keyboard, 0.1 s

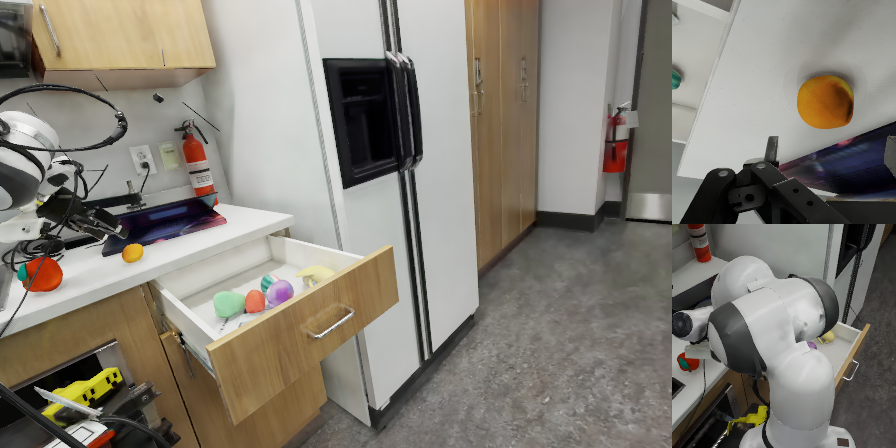R -574 176 758, 23 76 60, -94 2 34, 78. Camera 458, -5 29 96, 99 15 0

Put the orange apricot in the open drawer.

> d1 f2 w1 i1 q2
